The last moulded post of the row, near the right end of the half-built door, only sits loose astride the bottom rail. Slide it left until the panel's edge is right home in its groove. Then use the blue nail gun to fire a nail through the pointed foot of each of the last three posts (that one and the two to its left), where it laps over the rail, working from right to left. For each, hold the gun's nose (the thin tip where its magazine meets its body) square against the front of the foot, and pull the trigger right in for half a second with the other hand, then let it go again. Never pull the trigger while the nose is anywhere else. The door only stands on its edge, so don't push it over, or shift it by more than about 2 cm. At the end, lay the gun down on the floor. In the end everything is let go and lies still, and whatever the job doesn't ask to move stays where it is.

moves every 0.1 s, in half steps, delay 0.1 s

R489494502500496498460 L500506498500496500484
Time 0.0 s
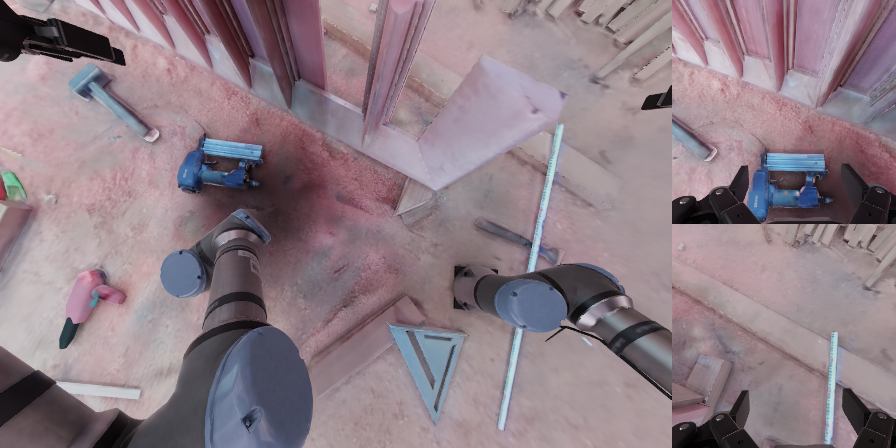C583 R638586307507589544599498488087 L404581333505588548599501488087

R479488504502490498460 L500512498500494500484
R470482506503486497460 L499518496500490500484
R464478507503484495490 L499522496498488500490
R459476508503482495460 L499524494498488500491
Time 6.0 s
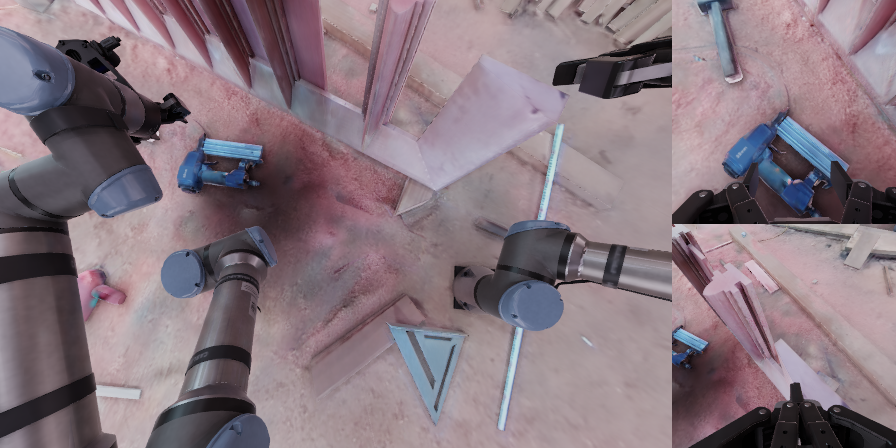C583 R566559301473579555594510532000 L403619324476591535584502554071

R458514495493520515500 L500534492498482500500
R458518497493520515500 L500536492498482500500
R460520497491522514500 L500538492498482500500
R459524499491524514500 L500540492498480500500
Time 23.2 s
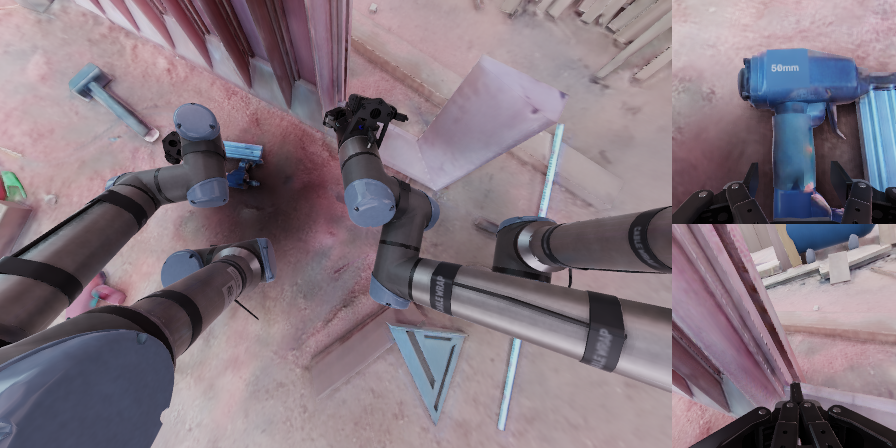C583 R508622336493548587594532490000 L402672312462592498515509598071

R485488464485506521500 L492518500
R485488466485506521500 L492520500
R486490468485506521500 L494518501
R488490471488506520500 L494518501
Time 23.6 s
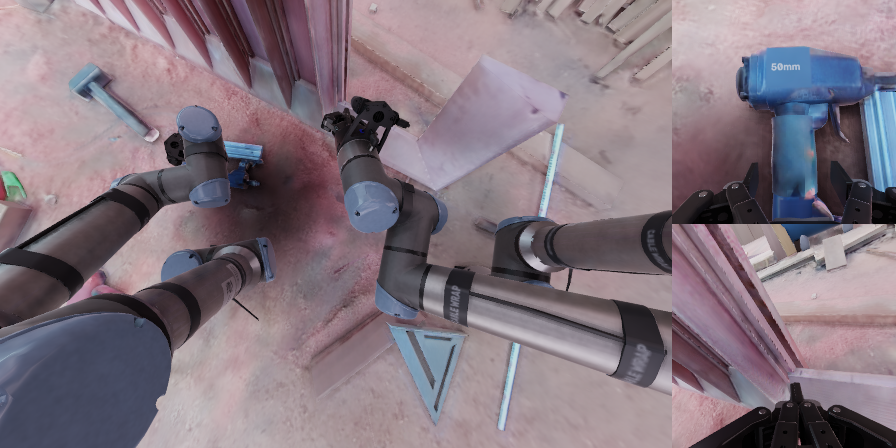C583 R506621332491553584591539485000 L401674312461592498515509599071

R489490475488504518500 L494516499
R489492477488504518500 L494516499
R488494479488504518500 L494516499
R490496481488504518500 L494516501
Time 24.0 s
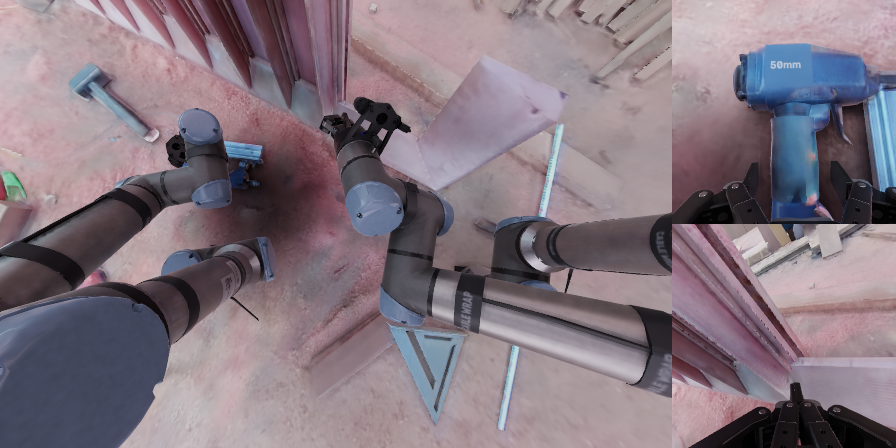C583 R505620329488557582587545481000 L400676312461592498515509599071

R489498483488504518500 L494516501
R491498486488504518500 L494516501
R490498488490504516500 L494514501
R492498490491504514500 L494512499
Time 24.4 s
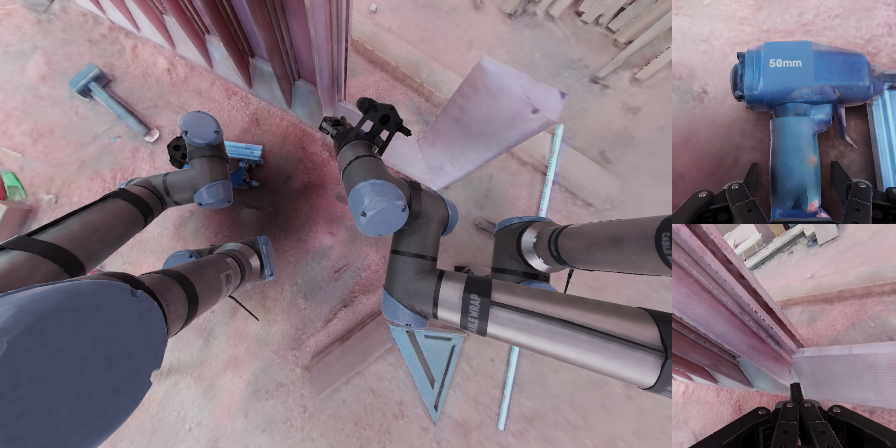C583 R504621326486560579583550477000 L400678312461592498515509599071

R493498492491504512500 L496510499
R495498495491504512500 L496510499
R495498495494504511500 L496510499
R497498495494504511500 L496508501
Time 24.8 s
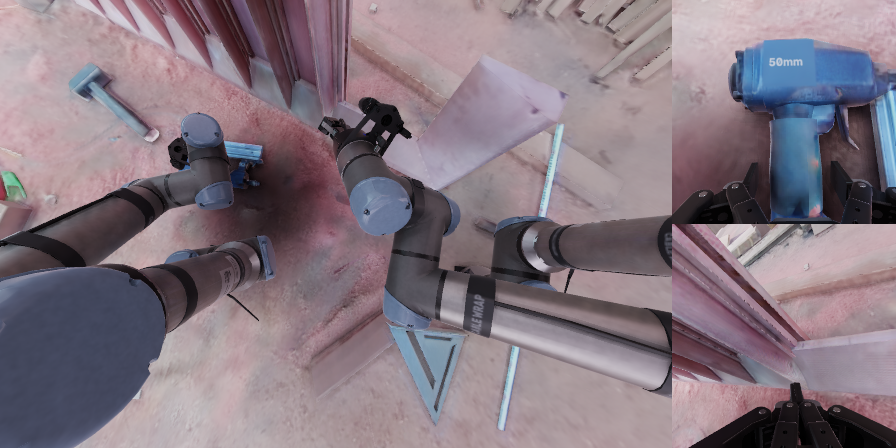C583 R503621325484562577581553474000 L399679312461592498515509599071

R497498497494502511500 L496508501
R497498497494502509500 L498508502
R497498497494502509500 L498508500
R497500497494502509500 L498508500
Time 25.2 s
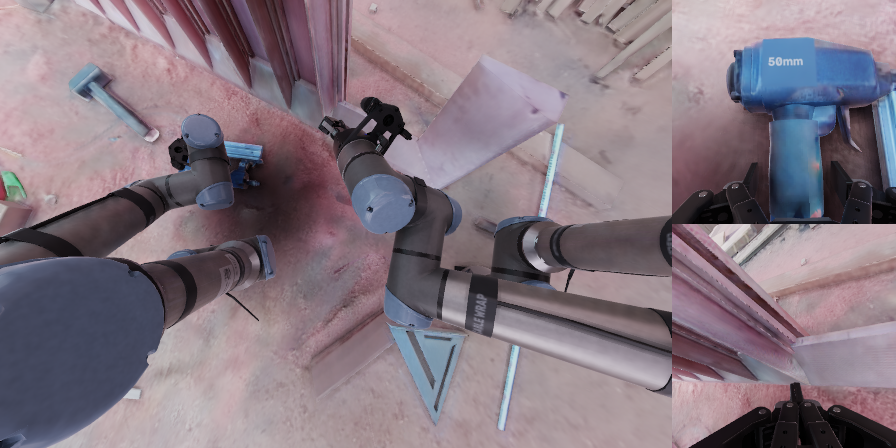C583 R503621325482563575578556471000 L399680312461592498515509599071

R497498497494502511500 L498508500
R495498497494502511500 L496508499
R495498497494504511500 L496508499
R497498497494504509500 L496508501
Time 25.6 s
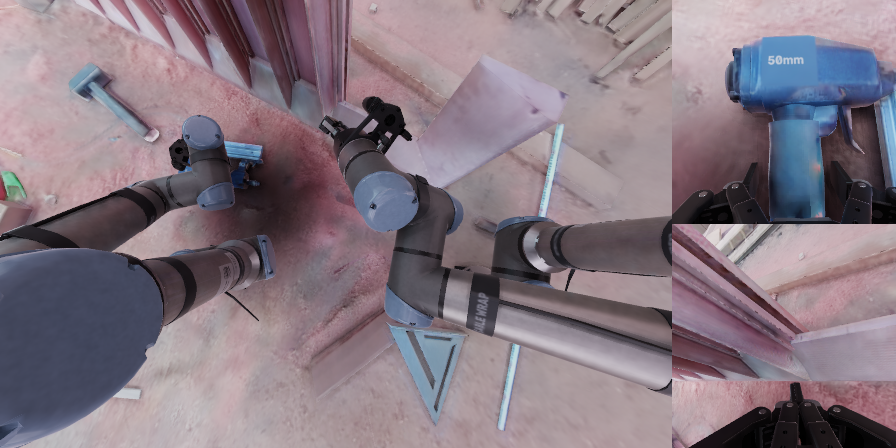C583 R502622324481564574576558469000 L398681312461592498515509599071

R497498497496502507500 L498508502
R498498500497502505500 L500506502
L500504500
hold
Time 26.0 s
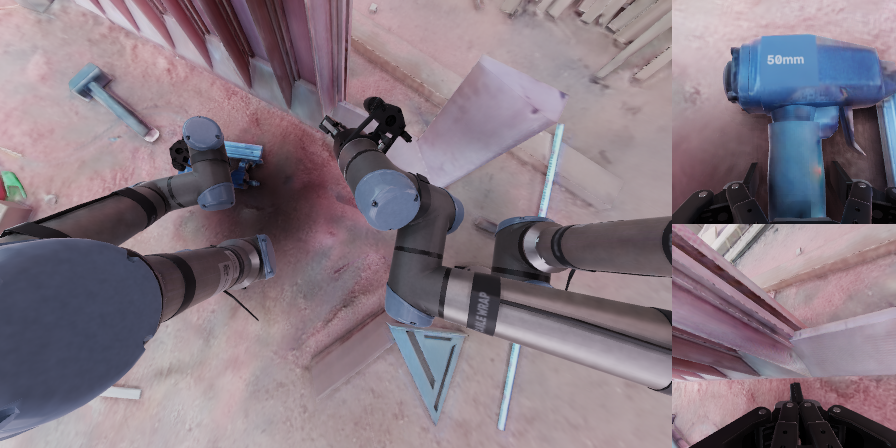C583 R502622324480565573574559467000 L398682312461592498515509599071

R500496500
R500496500
hold
hold
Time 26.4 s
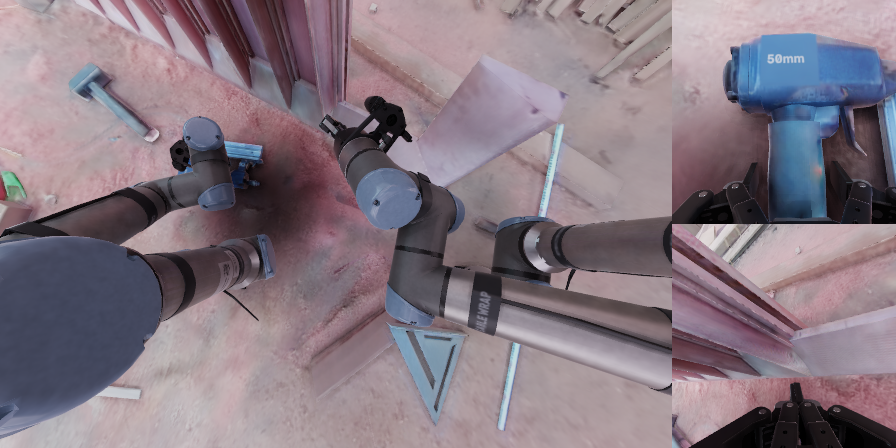C583 R502622324479566573573560467000 L398682312461592498515509599071

hold
hold
hold
R500500500500500500540 L500500500498500500460
R500500500500500500540 L500500500498500500460
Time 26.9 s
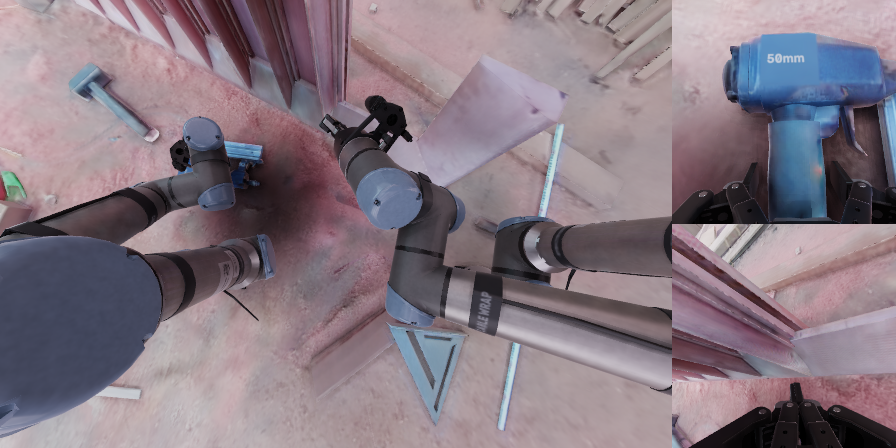C583 R502621324479565573573560467000 L398682312461592498515509599071

R500500500500500500540 L500500500498500500460
R500500500500500500540
R500500500500500500540 L500498502500500500460
R500500500500500500540 L500500500500500500460
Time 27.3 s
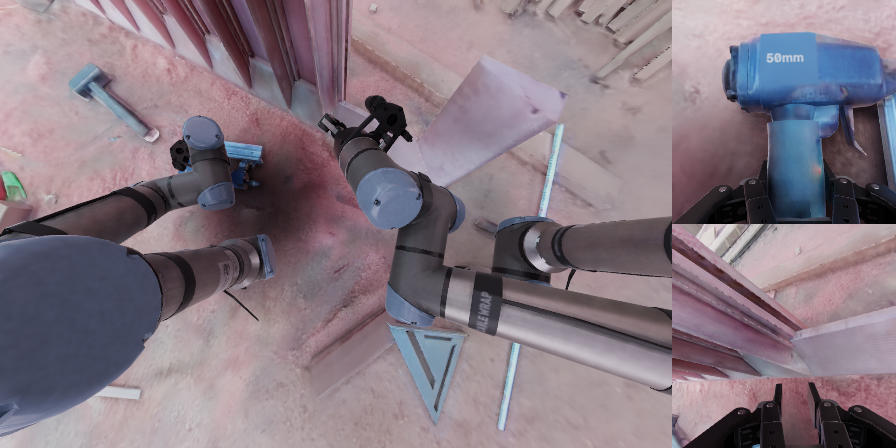C583 R502621324479565573573560467034 L398682312461592497515509598050

R500500500500500500540 L500500500500500500460
R500500500500500500540 L500500500500500500460
R500500500500500500536
R500500500500500500522
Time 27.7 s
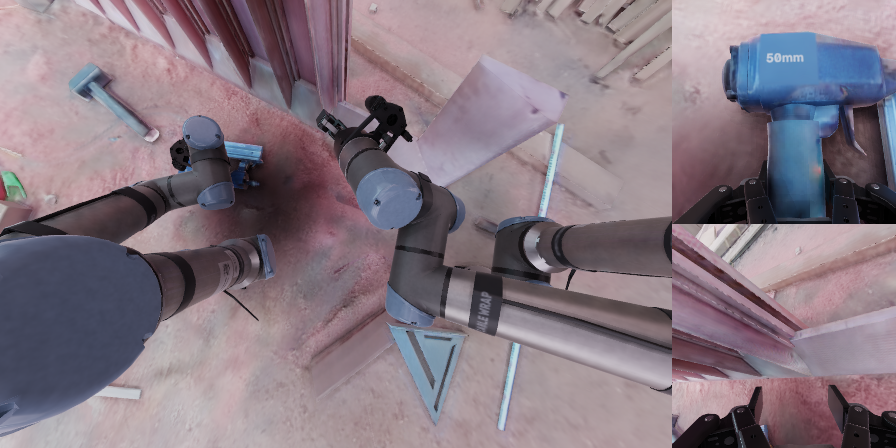C583 R502621324479565573573560467072 L398682312461592497515510598050

R500500500500500500509
R500500500500500500507
hold
hold
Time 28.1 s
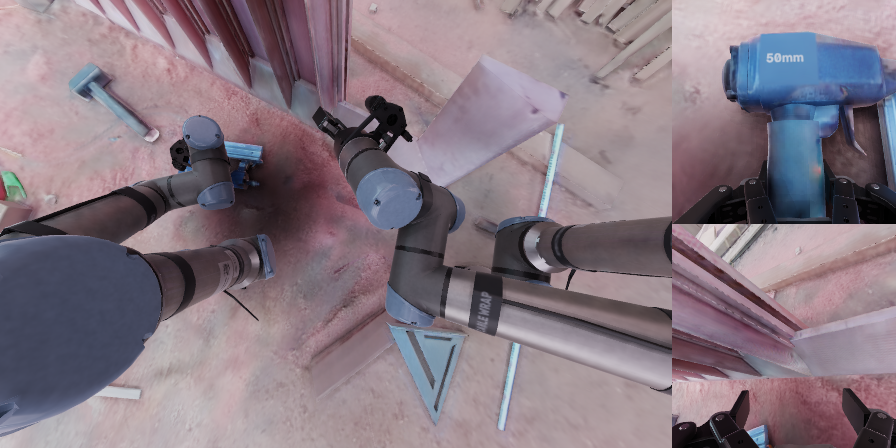C583 R502621324479565573573560467087 L398682312461592497515510598050

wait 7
R497502497497500505500 L500488500501498496490
R495504495494502509500 L500476500500498492490
R493506492491504514500 L500464500499498487490
R493508492488506518500 L499454504499498485490
R491508492486506519500 L499450504499498484490
R493508492488506516500 L499456504499500487490
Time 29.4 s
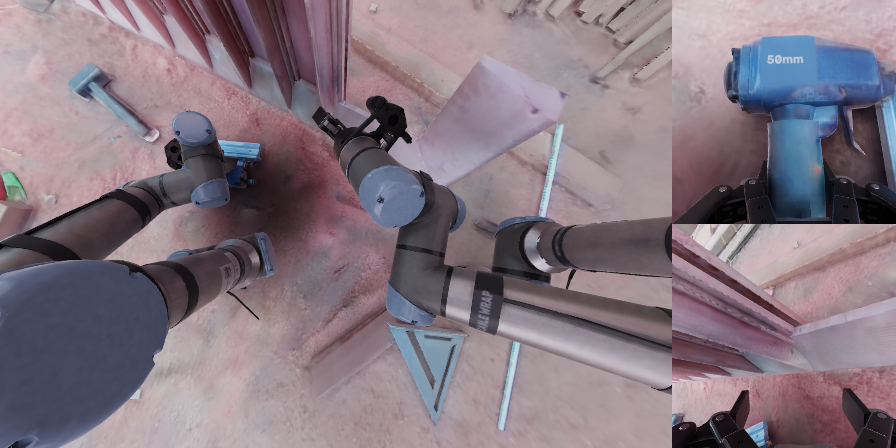C583 R501622323477567571569562464087 L398679311466594496514510598050

R493508492488504518500 L499456504499500487490
R493506492488506518500 L502454502499500485490
R494508490486506519500 L502452502499498485490
R492508490486506519500 L502450502499498484490
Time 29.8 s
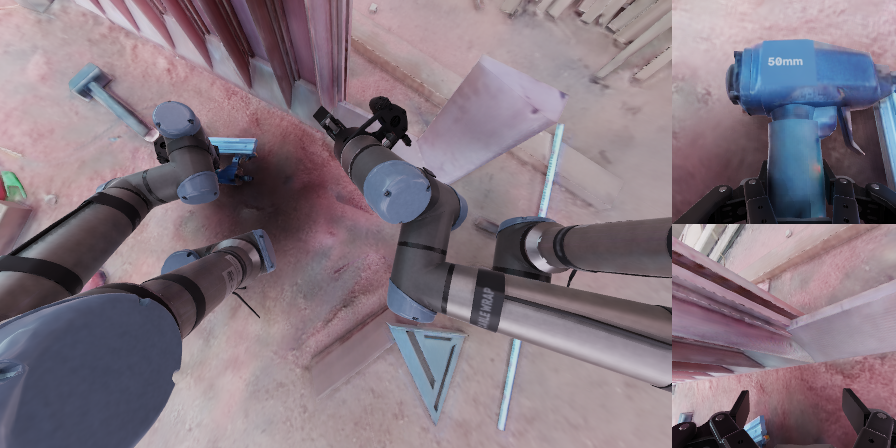C583 R500622322473568568564565459087 L398674311471596495515510598050

R492508490486506519500 L502448502499498484490
R493506492488504516500 L500458502501498488490
R493506492488504518500 L503456503499498485490
R494506490486506519500 L506456501499500485490
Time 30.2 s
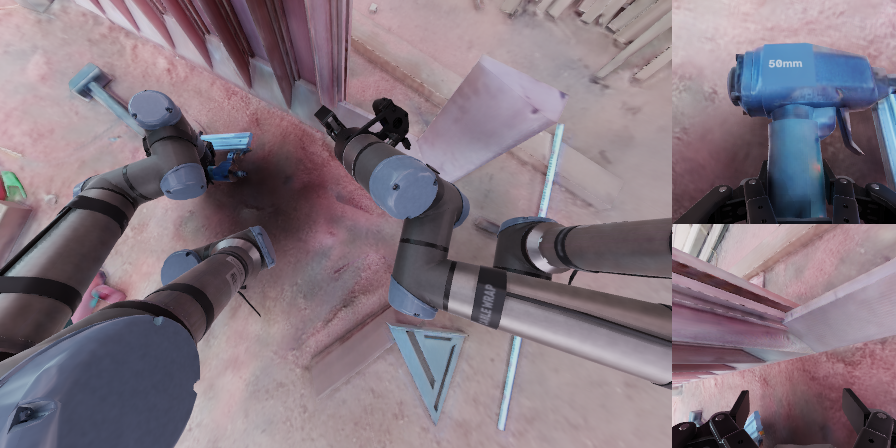C583 R499623321469570565558568454087 L399669311478597494515510598050

R492508490485506521500 L510454502499500484490
R490508488483506523500 L512450501498500481490
R492508490486506519500 L512456503499500484490
R492508490485506521500 L516456501499500484490
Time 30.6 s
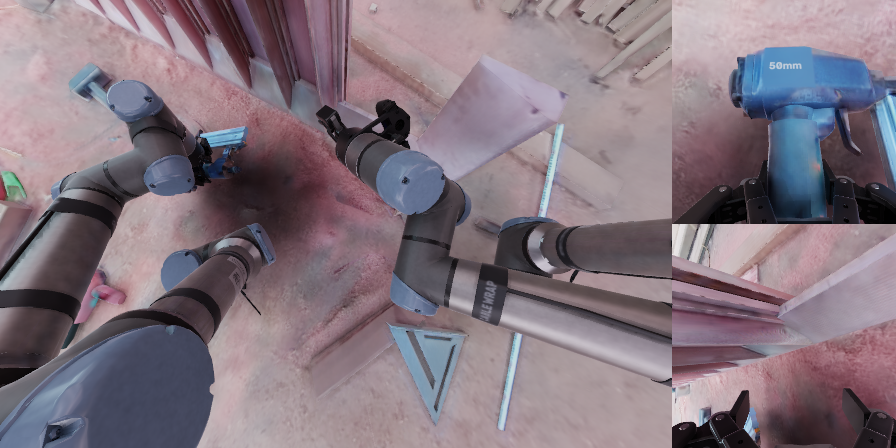C583 R498624320465571561551569449087 L400664311485599493515509598050

R492508490485506521500 L520458500498500483490
R490510490483508523500 L525458499498502481490
R490510488482508525500 L527456498498502479490
R492510490486506519500 L523464499499502484490
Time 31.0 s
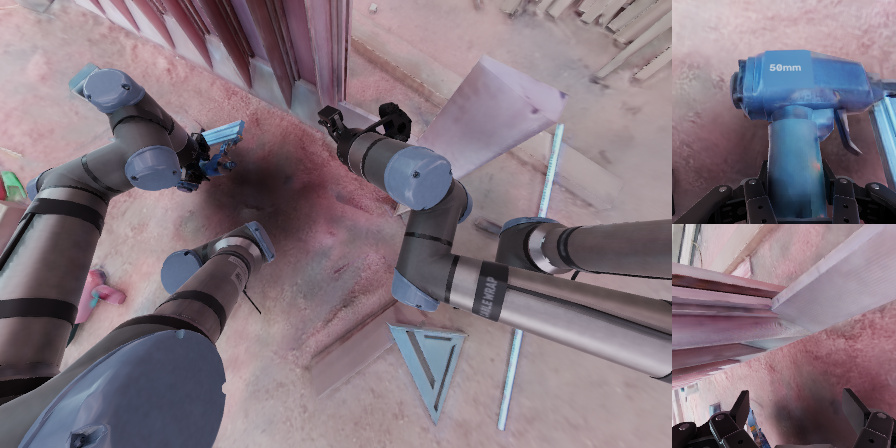C583 R497624319460571558543570443087 L402659311492599492516509598050

R492510490486506519500 L523464499499502484490
R492510490485506521500 L525464499499502484490
R490512490483506523500 L527462498498502481490
R490512488482508525500 L531460498498502481490
